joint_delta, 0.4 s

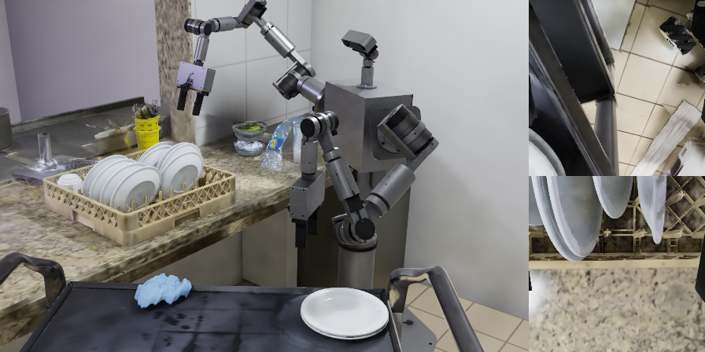R joints 59 35 -47 -80 126 75 7, 461 -378 319, 28 8 -96, 49 -87 7, 72. L joints 38 67 -93 -112 -68 148 -21, 345 446 160, 0 -1 -100, -69 -73 1, 72. Camera 928 1741 844, -32 -88 -34, -94 34 0

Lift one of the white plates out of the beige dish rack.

R380645527555605394510499 L496502502501498501497500
